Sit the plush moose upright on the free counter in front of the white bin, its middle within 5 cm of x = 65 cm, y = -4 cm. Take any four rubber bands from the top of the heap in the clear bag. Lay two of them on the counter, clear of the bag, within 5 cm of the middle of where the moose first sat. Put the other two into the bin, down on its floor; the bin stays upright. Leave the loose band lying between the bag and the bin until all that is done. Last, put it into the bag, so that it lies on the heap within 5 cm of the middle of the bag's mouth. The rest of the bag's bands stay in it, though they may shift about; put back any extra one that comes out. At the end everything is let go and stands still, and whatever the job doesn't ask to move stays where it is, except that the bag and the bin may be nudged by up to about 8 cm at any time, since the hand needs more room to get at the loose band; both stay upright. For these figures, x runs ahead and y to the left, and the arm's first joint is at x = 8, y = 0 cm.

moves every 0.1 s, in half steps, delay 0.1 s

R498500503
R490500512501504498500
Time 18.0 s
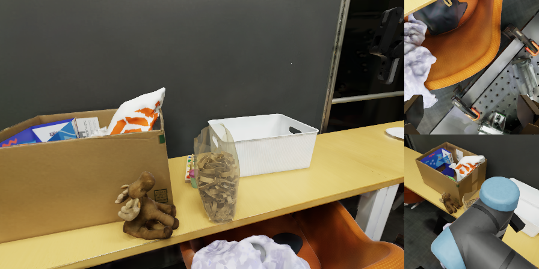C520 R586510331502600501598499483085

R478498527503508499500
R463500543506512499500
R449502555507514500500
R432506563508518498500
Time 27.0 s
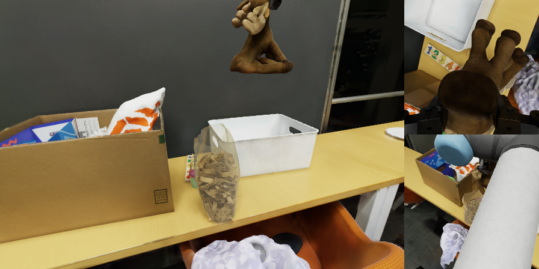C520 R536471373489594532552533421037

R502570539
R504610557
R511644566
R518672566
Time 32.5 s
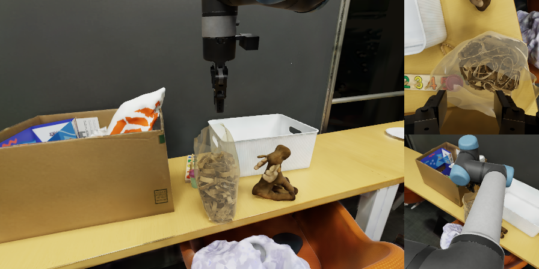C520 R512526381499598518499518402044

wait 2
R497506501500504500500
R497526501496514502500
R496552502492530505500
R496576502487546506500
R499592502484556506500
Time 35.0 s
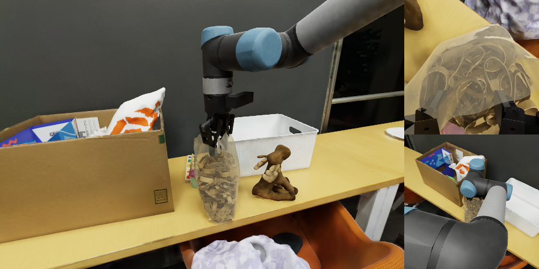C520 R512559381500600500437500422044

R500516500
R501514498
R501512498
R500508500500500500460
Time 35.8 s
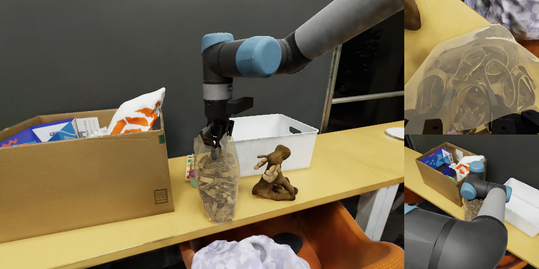C520 R512562381500600500437500422027

R500500500500500500473
R500482500
R500462500
R497426501
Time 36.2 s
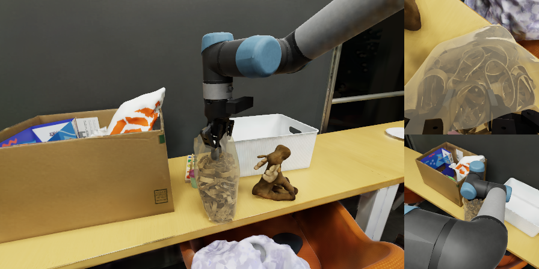C520 R512561381500600500437500422027

R494402501
R483392478502508504490
R475398453506516506490
R467412425506526509490
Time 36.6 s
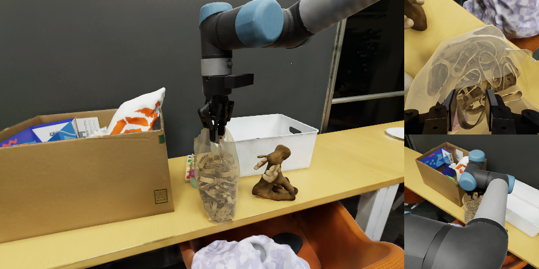C520 R511546379499600500435500424027

R466424415507528511490
R467432406506530513490
R467432406507530511490
R479454439505520508490
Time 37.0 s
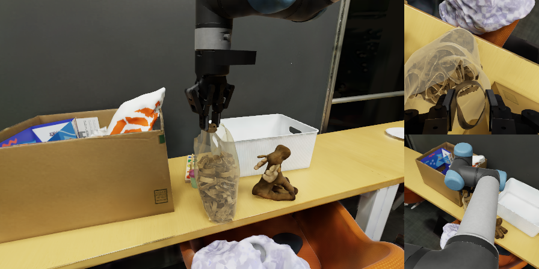C520 R505533364493600504422497437027

R488476474502508504490
R498494499
R499494497
R499496497
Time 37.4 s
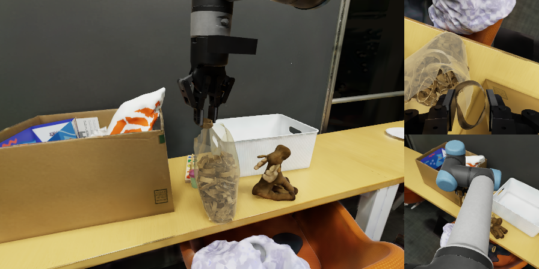C520 R503529359491599506418496442027

R499494497
R498496499
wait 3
R493508503502502501490
R475534510502508501490
R450576516503514502490
R427620518504520505490
R413652514506526506490
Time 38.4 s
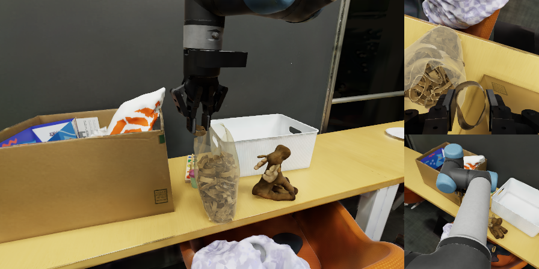C520 R497536360490599508415496447027

R409674506506530509490
R411686496505530510490
R421686483505530510490
R433676474502528508490
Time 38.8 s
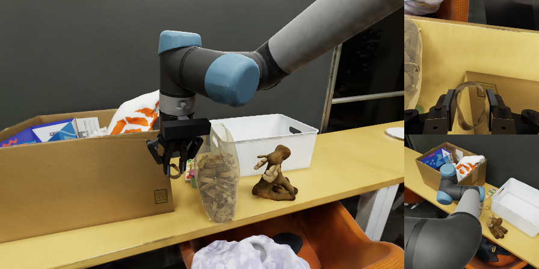C520 R480566362485598515407492463027

R451656469502526508490
R466626471500518507490
R481582478500512504490
R493542489
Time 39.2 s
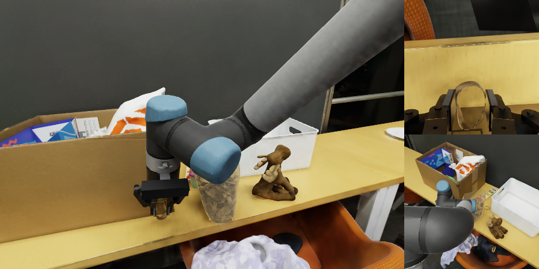C520 R471591357482597519404487476027

R500516496
R503508499
R503508499
R503506499
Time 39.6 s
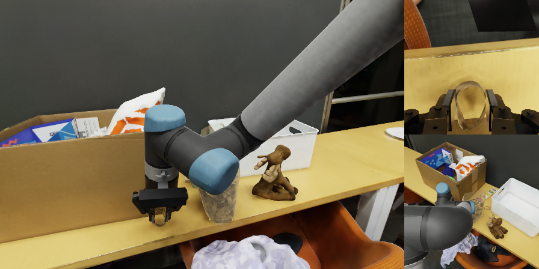C520 R470594356482597519403487478027

R501504498
hold
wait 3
R500512500
R500522500
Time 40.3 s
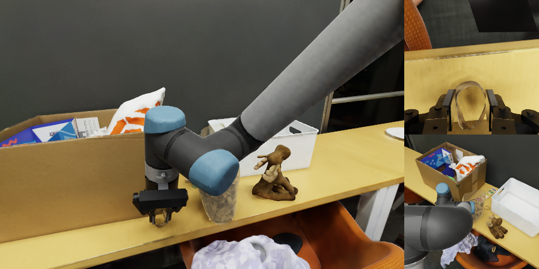C520 R470595356483597519403487478027

R500524500
R500516500
R500506500500500500514
R500502500500500500514
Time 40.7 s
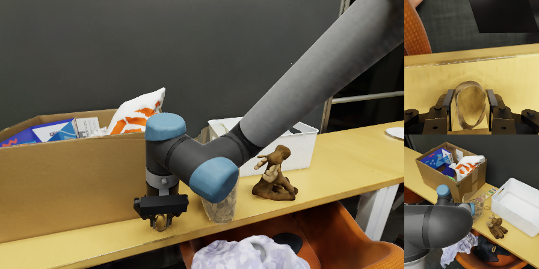C520 R470598356483597519403487478027

R500500500500500500514
R500500500502500501507
R500480500
R500460500
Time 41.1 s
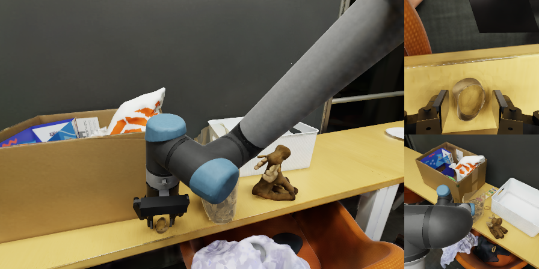C520 R471599356483597519403487478041

R502428501
R502410504
R507388507500502500487
R511380509500502500487
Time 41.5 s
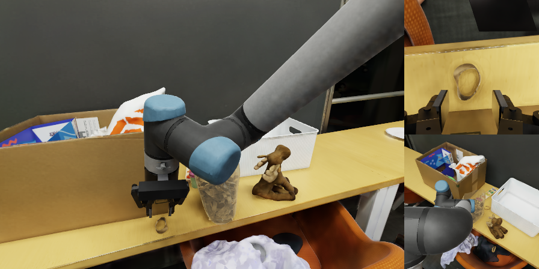C520 R471587356483597519403487478040

R523376519497510501489
R531380526496516500500
R545386538492526497500
R550390541490530496500
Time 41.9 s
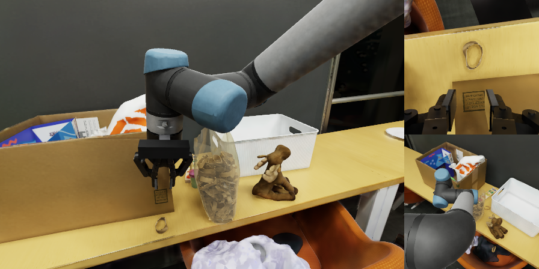C520 R476567359486597517402488485028

R556392547490534496500
R557394545490534496500
R557394545490534496500
R558394544488534497500
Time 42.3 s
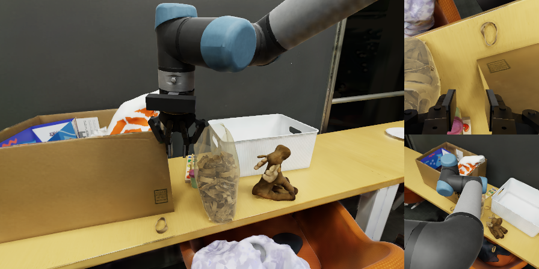C520 R486549366492599512401491507028

R536428530494522498500
R515462514497508501500
R499490502
R499490502
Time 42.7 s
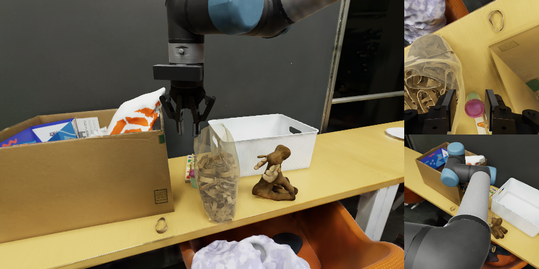C520 R492539370495599509402493519028

R501490503
R501490503
R500494500
hold
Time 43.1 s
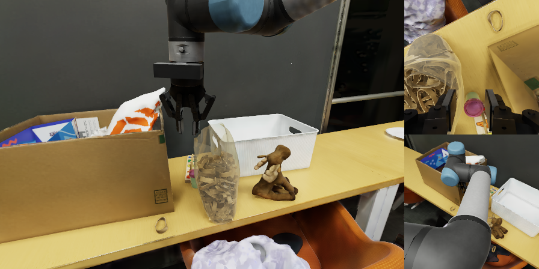C520 R492539371495599509402493519028

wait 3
R511522509497510498500
R533572526489532495500
R555618537481552493500
R553614531482548491500
